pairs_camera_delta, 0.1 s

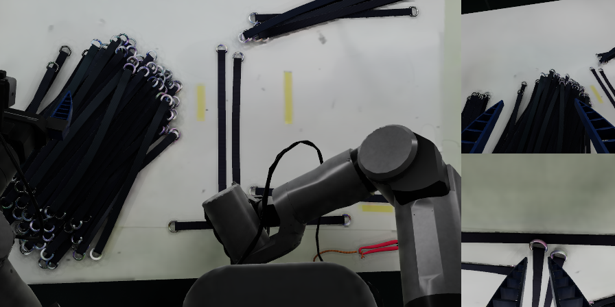R 14 105 1153, 0 0 100, -100 7 0, 29. L -324 -101 957, 19 -66 72, 98 21 -6, 102. Camera 1172, 0 -18 -98

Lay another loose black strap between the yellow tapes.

R: position x=+0 y=+2 z=+1 rotation rx=-0.2 ry=-0.1 rz=+0.2 grip=+6
